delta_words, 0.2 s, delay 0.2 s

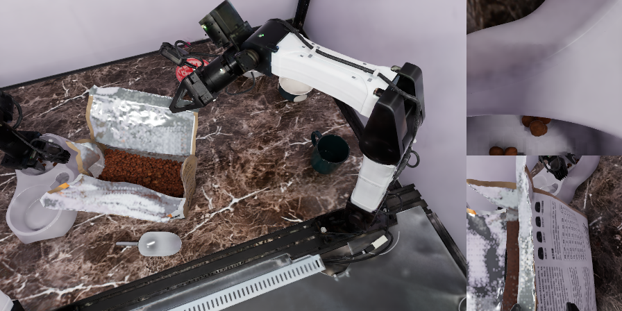R -114 530 376, -80 52 -31, 15 66 74, 31. L -529 769 347, 7 100 -2, -10 -1 -99, 29. Camera 790, 1 90 44, 100 -1 0

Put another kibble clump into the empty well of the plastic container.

R close 1 L right 20 up 93 near 8 tipaway 1 tipright 2 close 1
